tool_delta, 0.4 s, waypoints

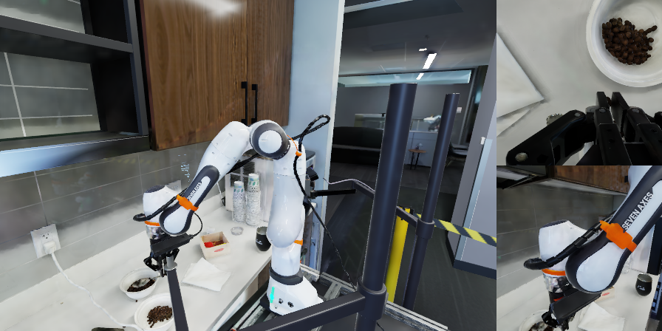R -325 629 776, 0 100 0, -74 0 -67, 7. Camera 771, 0 25 97, 100 0 0

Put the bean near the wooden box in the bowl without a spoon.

R557550553500500500493
